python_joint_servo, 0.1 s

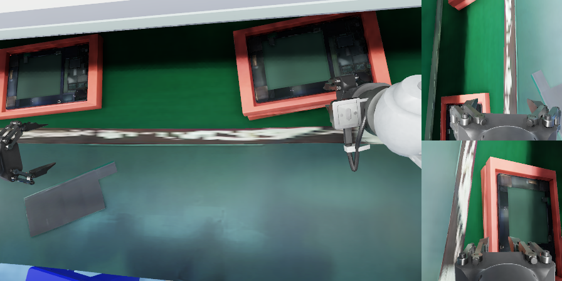R joints 24 28 -85 92 17 -13 -33, 555 -254 100, 37 27 -89, 90 13 41, 38. L joints 65 -14 -21 -112 6 14 51, 439 341 173, 44 -26 -86, -89 0 -45, 89. Camera 315 -184 853, 19 22 -96, 4 -97 -22
right.servo_j([0.423, 0.497, -1.492, 1.601, 0.289, -0.219, -0.575])
right.gripper.move(0.038)
left.servo_j([1.140, -0.246, -0.363, -1.955, 0.108, 0.252, 0.881])
left.gripper.move(0.089)

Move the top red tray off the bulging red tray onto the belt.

right.servo_j([0.405, 0.519, -1.493, 1.580, 0.292, -0.218, -0.560])
right.gripper.move(0.036)
left.servo_j([1.139, -0.246, -0.362, -1.955, 0.108, 0.251, 0.883])
